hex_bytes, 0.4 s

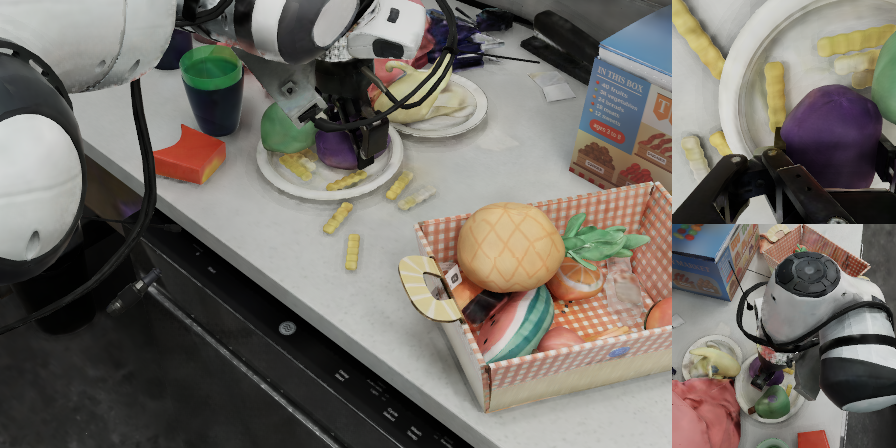R 18 601 800, 9 98 18, -52 -11 85, 59. Camera 632, 0 67 74, 100 0 0

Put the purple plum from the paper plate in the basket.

7AA70753E7C27FF6CAC97
